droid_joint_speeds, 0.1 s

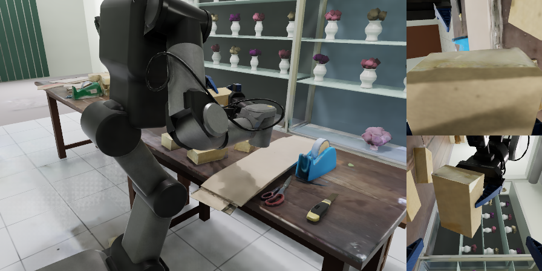R joints 10 -34 5 -108 57 -62 -97, 285 -65 235, 30 96 0, 0 0 100, 101. L joints -25 67 -39 -102 -45 -48 91, 335 94 205, 7 -91 -42, -2 42 -91, 79. Camera -419 -903 514, 54 77 -36, 82 -57 0

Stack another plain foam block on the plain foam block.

[0.00, 0.00, 0.00, 0.00, 0.00, 0.00, 0.00, 0.00, -0.71, 0.29, -0.41, -0.30, -1.39, 0.00, -1.52, 0.25]
